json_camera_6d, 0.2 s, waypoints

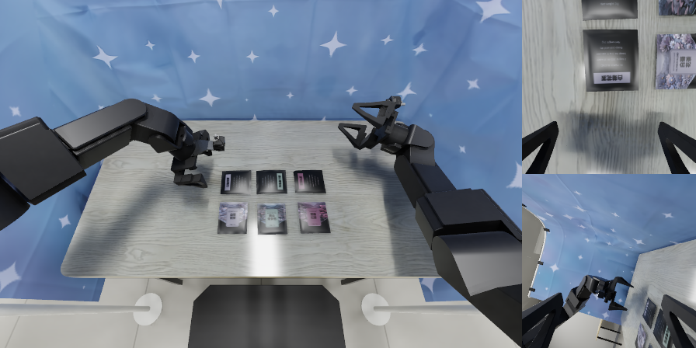R 225 -142 589, -90 -42 10, -1 25 97, 98. L -150 -14 629, 34 47 81, -2 87 -49, 99. Base. Camera 610, 0 -50 -87
{"right": {"position": [0.225, -0.142, 0.589], "rotation": [0.427, -0.875, 0.227, -0.007, 0.247, 0.969], "gripper": 0.098}, "left": {"position": [-0.150, -0.014, 0.629], "rotation": [0.940, -0.154, -0.305, -0.017, 0.870, -0.493], "gripper": 0.099}, "base": [0.000, 0.000, 0.000]}

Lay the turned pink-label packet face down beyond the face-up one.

{"right": {"position": [0.225, -0.142, 0.589], "rotation": [0.426, -0.876, 0.225, -0.005, 0.246, 0.969], "gripper": 0.100}, "left": {"position": [-0.152, -0.016, 0.629], "rotation": [0.940, -0.158, -0.304, -0.013, 0.871, -0.491], "gripper": 0.100}, "base": [0.000, 0.000, 0.000]}
